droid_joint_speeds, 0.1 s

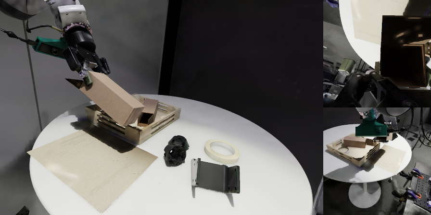R joints 6 3 14 -118 -37 97 110, 490 10 186, -10 -65 -75, 96 13 -24, 64. Camera 181 -375 313, 82 45 -36, 51 -85 12

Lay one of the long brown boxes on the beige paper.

[0.05, 0.02, 0.02, -0.37, -0.27, 0.02, 0.64, 0.72]
